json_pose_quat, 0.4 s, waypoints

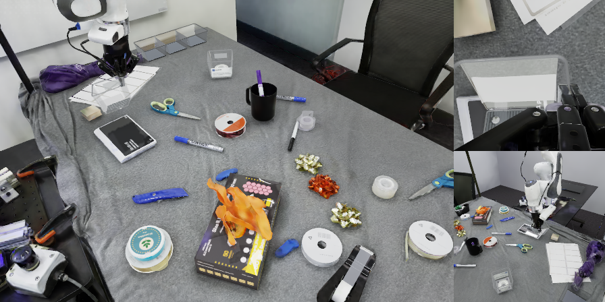R 485 231 126, -11 16 -98, 99 -3 -11, 3. Camera 267 -714 624, 40 62 -68, 81 -58 -6
{"arm": {"position": [0.485, 0.231, 0.126], "rotation": [0.094, -0.719, -0.689, -0.016], "gripper": 0.003}}

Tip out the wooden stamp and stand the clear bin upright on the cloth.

{"arm": {"position": [0.544, 0.260, 0.119], "rotation": [0.199, -0.686, -0.693, -0.095], "gripper": 0.000}}
